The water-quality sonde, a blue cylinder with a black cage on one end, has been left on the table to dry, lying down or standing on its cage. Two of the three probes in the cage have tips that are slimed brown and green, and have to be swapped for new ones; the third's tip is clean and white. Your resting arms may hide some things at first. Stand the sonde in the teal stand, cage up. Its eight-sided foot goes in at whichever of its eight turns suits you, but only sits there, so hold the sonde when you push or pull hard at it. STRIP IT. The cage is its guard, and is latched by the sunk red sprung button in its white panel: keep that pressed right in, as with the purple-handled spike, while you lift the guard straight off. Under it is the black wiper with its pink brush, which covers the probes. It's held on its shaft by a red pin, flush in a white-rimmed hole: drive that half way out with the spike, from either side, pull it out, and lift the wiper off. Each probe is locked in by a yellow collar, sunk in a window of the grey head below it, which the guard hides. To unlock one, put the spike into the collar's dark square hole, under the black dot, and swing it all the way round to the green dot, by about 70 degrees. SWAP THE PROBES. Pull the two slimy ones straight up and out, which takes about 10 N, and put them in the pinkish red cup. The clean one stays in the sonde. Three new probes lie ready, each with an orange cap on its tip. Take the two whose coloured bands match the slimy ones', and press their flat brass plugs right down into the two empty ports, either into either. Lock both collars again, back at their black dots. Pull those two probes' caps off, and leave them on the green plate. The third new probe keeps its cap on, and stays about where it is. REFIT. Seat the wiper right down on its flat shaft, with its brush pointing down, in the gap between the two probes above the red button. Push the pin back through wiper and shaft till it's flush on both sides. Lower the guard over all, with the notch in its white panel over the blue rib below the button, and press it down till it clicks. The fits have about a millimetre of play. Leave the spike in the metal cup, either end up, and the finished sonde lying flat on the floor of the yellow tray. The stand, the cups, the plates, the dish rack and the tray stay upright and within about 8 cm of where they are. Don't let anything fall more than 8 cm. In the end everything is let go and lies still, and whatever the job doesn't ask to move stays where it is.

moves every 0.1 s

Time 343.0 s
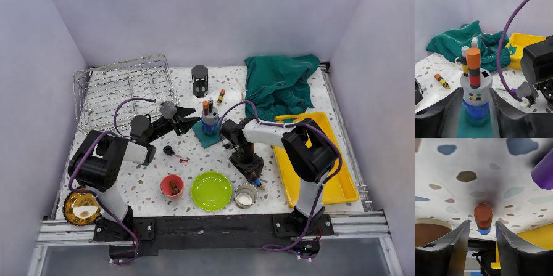C561 R543739340514597482580499560034 L491695386586487549550501413031

R507503494498499498500
R506503494
R504502496
R502501498
hold
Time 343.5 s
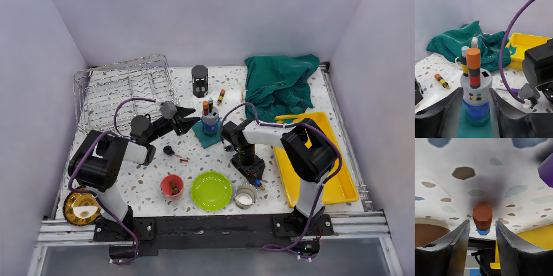C561 R544740339515597481580499560034 L491695386586487549550501413031

hold
R501500500500500499466
R501500500500500499466
R501500500500500499477
R500500500500500500483
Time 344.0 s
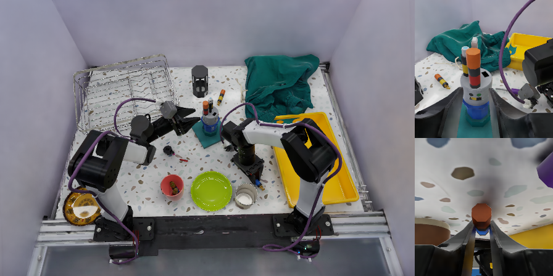C561 R545740339516597481580499561018 L491695386586487549550501413031

R500500500500500500483
R500500500500500500483
R499483500500500501490
R498466500499500502490
R491462509504500509490
R483460519509501517490
R478463526513501523490
R476466529514501525490
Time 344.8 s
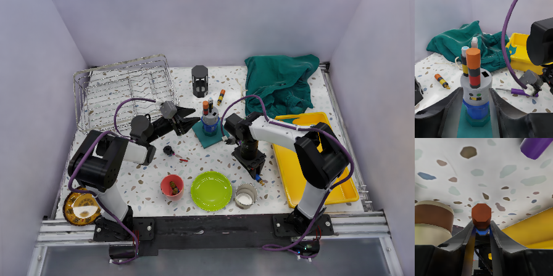C561 R543731342507599486580503561018 L491695386586487549550501413031

R472468533516500526490
R469467535518500528490
R467465537520499529490
R467463539521499530490
R467463538521498529490
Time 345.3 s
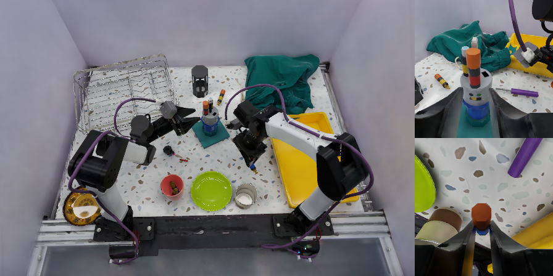C561 R537722351481598504578513561018 L491695386586487549550501413031

R468463537521497528490
R469463536521496527490
R469462535522495527490
R470461536523495527490
R470459536525494527490
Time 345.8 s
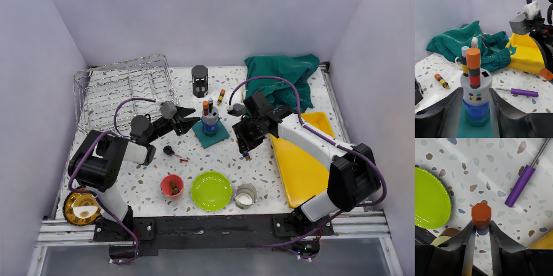C561 R530714361457588521573520565018 L491695386586487549550501413031

R470456537526494527490
R469453537527493527490
R469451538529493526490
R470449538530492526490
R471446537531492525490
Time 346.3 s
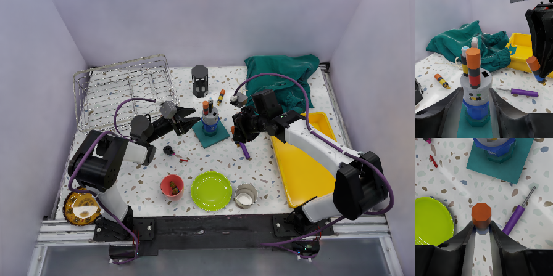C561 R523707371438570537566520572018 L491695386586487549550501413031

R472443537532492524490
R472440536533492523490
R473439534534491523490
R475438533535491522490
R476439531535491521490
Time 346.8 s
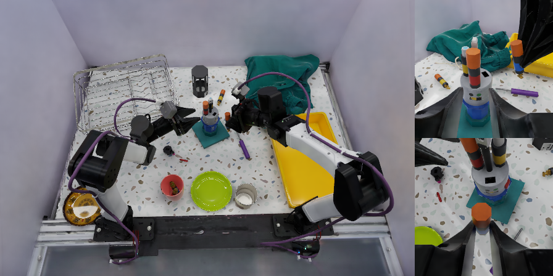C561 R516697381425545548559513580018 L491695386586487549550501413031

R480448526530492517490
R483459521525493513490
R487469516520494510490
R490474513516495508490
R493475509514496507490
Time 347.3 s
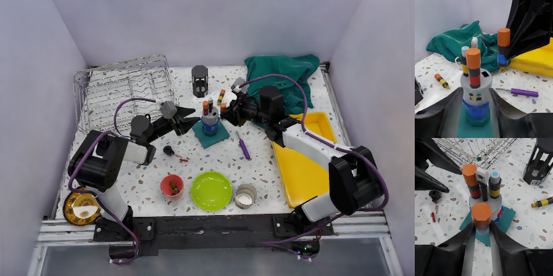C561 R512693387419530551555505584018 L491695386586487549550501413031

R495475507512496507490
R496475505511497506490
R496476504510497506490
R496477503509497505490
R496478503509497505490
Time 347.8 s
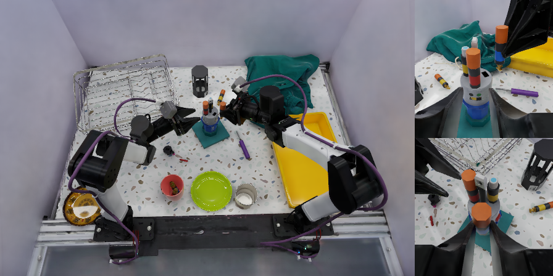C561 R511691387418527551554503584018 L491695386586487549550501413031

R496480502508497505490
R497482502507498504490
R498487502505499503490
R499492501503500501490
R500495500
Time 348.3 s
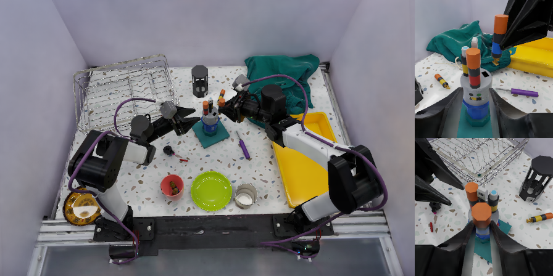C561 R510687388416520551552500586018 L491695386586487549550501413031

R501498500
R501498500
R501498500
hold
hold
hold
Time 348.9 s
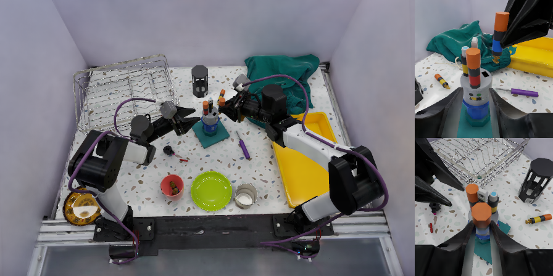C561 R510686388416520551552499586018 L491695386586487549550501413031

hold
hold
hold
R497503505498503499490
R493504510498505498490
R492504511499506498490
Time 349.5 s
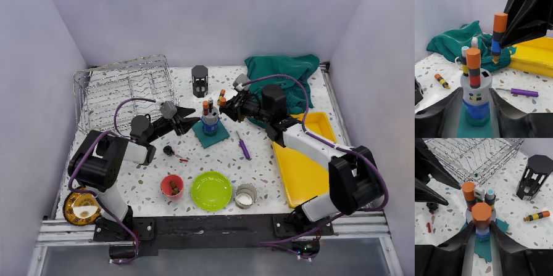C561 R511687389418521553554499584018 L491695386586487549550501413031

R488503511499504499490
R486505507
R485504507
R486502506
R488501504
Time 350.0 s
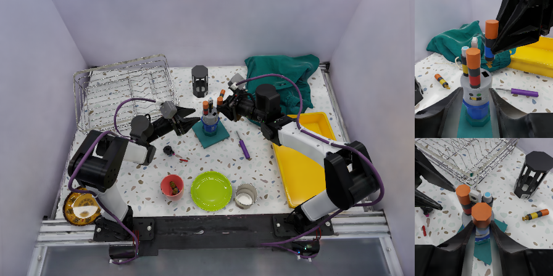C561 R509689391420524556557499582018 L491695386586487549550501413031

R489502502
R490504501500499501490
R490503500
R491503500
R491502500
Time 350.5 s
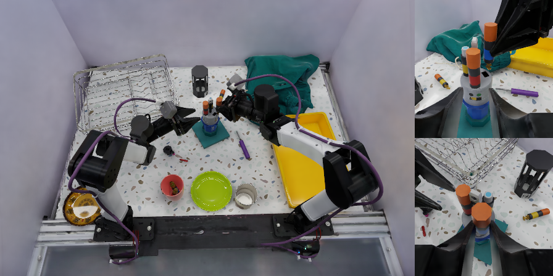C561 R508690391421524556557499582018 L491695386586487549550501413031

R492501501
R492502501
R492501500
R492501500
R495498501
R497498501
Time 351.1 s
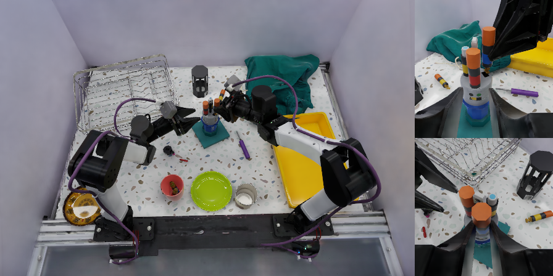C561 R506691391420524555556498583018 L491695385586487549550501413031

R500498501
R500498501
R500498501
hold
hold
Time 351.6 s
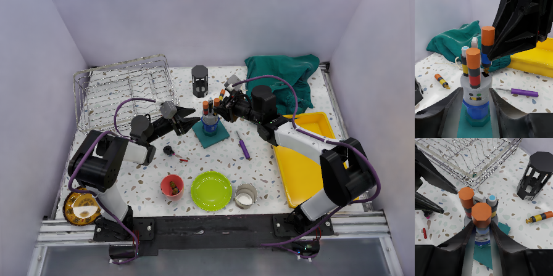C561 R506691391420523555557499582018 L491695385586487549550501413031

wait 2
R499498500
R498498500
R498499500
hold
R499501498
R499501498
R498501498
R499501498
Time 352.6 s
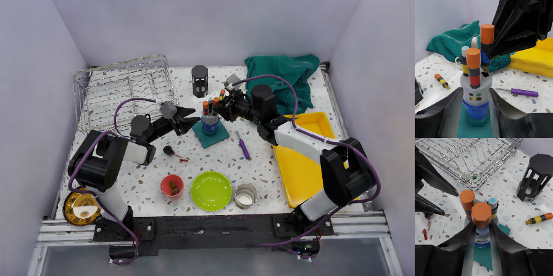C561 R506690391420523555556499583018 L491695385586487549550501413031

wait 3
R500502500
R500504500500500501490
R500505500
R500507500
R501511500
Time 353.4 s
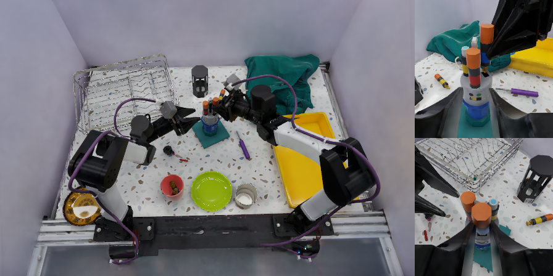C561 R505690392420522555556499583018 L491695385586487549550501413031

R501514499499500499490
R502514498
R502514497
R502513497
R502513497
R502513497
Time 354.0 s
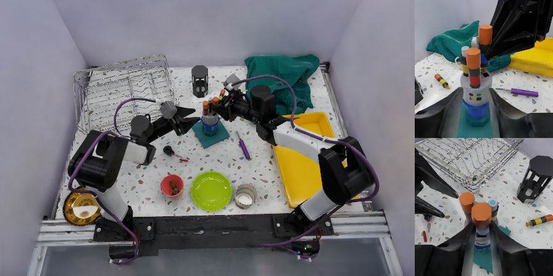C561 R505690392420522555556499583018 L491695385586487549550501413031

R502513497
R502512497
R501508498
R501505499
R501504499
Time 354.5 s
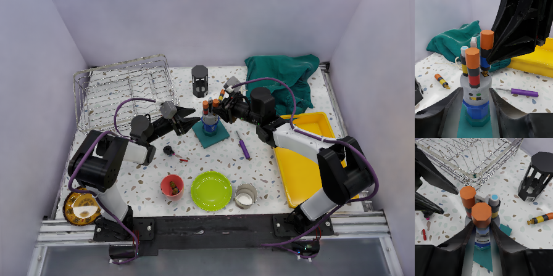C561 R505692391420522555556499583018 L491695385586487549550501413031

R501504499
R501504499
R501504499
R501504499
R501504499
R501504499
R501504499
R501504499
R501504499
R501504499
R501504499
R501504499
R501504499
R501504499
R501503500
R500503500
R500507501
R499512502
R501523499496500498490
R503532496493500496490
R505532492491500495490
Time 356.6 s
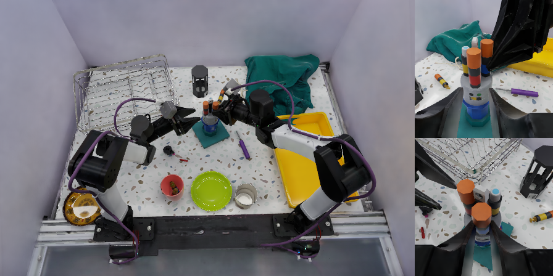C561 R505696391420523555556500583018 L491695385586487549550501413031

R507538490488501493490
R509546487485501491490
R511555484482501489490
R512560483480501488490
R513568480477501487490
R513567481478501487490
R513565481478501487490
R513564481479501488490
R513564481479501488490
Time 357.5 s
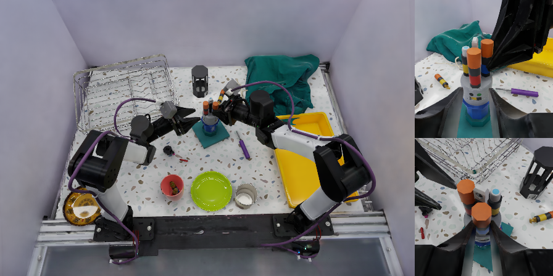C561 R505696391419522555556499583018 L491695385586487549550501413031

R510551486483501490490
R507537490488501493490
R505527493491500495490
R503516497495500497490
R501508499497500498490
R500501501499500500490
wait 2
R500502501
R500502501
R500502501
R500502501
R500502501
R500502501
R500501501499500499515
R500501501499500499515
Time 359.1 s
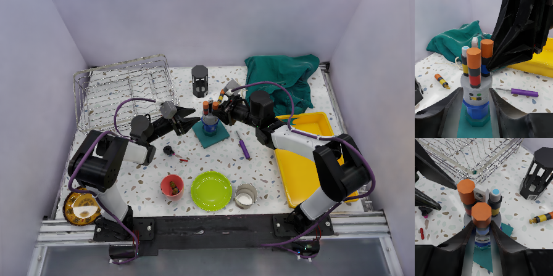C561 R505697391419523554556500583024 L491695385586487549550501413031

R500501501499500499514
R499490503503500501500
R499488503504500502500
R499488503503500502500
R499488503503500502500
R512490494502501501500
R525491486
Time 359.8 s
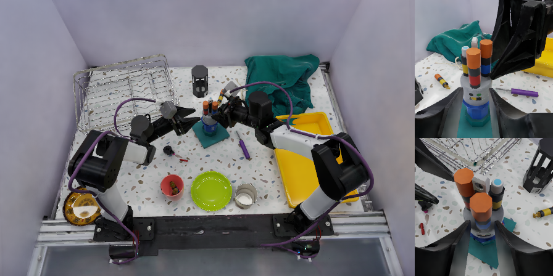C561 R506699390420526554556501583032 L491695385586487549550501413031

R529492482501502501500
R531500483498507500500
R526507488494511499500
R525519489491516498500
R527526491488519497500
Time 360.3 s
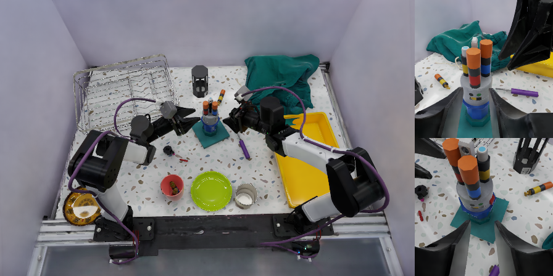C561 R517701386427532561565503576032 L491695385586487549550501413031

R527529491488522497500
R525528490489522497500
R523528489490522497500
R523527489491522496500
R524526490493523496509
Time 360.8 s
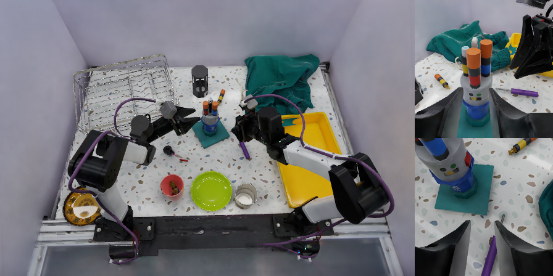C561 R526713383447547571582506557033 L491695385586487549550501413031

R525526490494524496509
R524525490495523496507
R522521492496520496500
R518516494498518497500
R513511496500513499500
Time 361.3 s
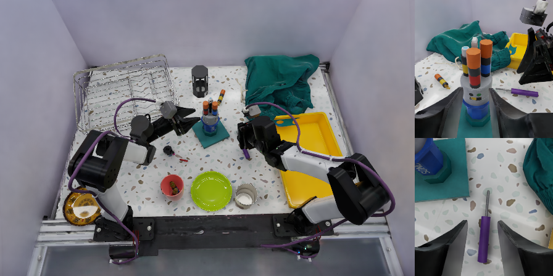C561 R534721380468555577593502537040 L491695385586487549550501413031

R508511495500509499500
R506512494499507500500
R503512494499505500500
R502513493499504500500
R502513493499504499500
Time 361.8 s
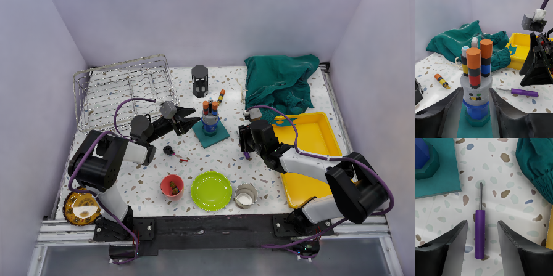C561 R536725378474558577595500532040 L491695385586487549550501413031

R502512494499504499500
R501511494500504500500
R501508495500503500500
R501506496
R500503498501502502500
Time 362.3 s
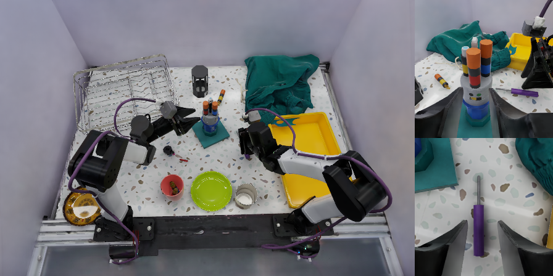C561 R537727377477560577595498530040 L491695385586487549550501413031

R499502498501502502500
R499502498501502502500
R499503498
R499502499
hold
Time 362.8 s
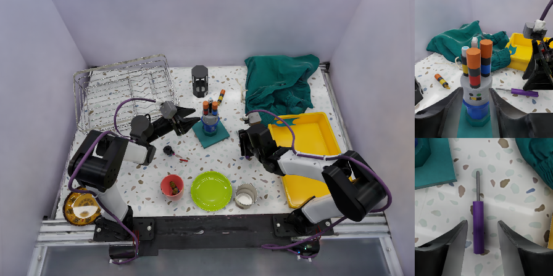C561 R537729376478560577596498529040 L491695385586487549550501413031

R498497503502501502500
R497496503
R498497502
hold
hold
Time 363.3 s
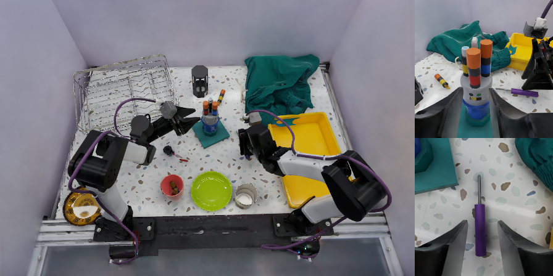C561 R537728376478558578596500528040 L491695385586487549550501413031

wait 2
R495506503503499501500
R491511505505499503500
R491511505505499503500
R495509502503499502500
R497502503503500502500
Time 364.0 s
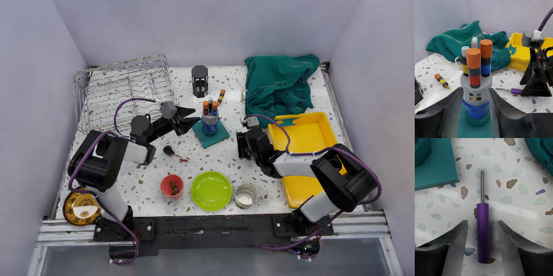C561 R535733376477557579596500529040 L491695385586487549550501413031

R498502502502500501500
R500507499
R501509498499500499500
R501509497499499499500
R501508498499499499500
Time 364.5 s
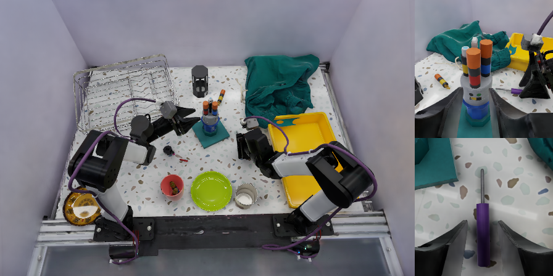C561 R535736376477557579596500529040 L491695385586487549550501413031

R501507497
R501505498
R500502499
hold
hold
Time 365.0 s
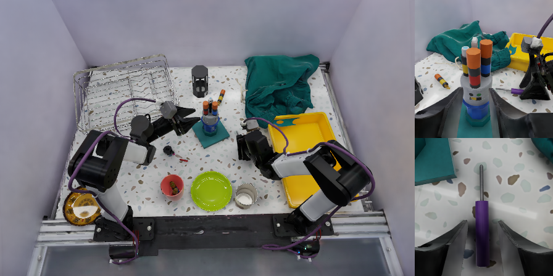C561 R536737376477558578596499529040 L491695385586487549550501413031

hold
hold
R500501499499500499460
R500501499499500499460
R500501499499500499472
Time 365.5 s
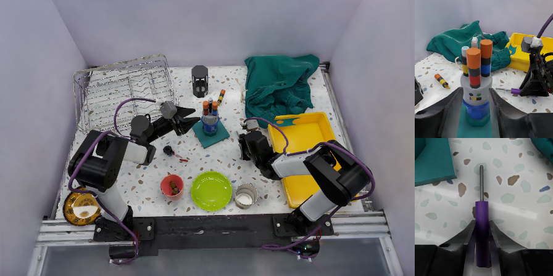C561 R535737376477558578596500528017 L491695385586487549550501413031

R500501499499500499484
R500501499499500499484
R500501499499500499484
R502496496496498497490 L493506493495505505500
R504490492493495494490 L486513486491510509500
R504486491491491491490 L476511484489513512500
R503482492491487490490 L472505482491514512500
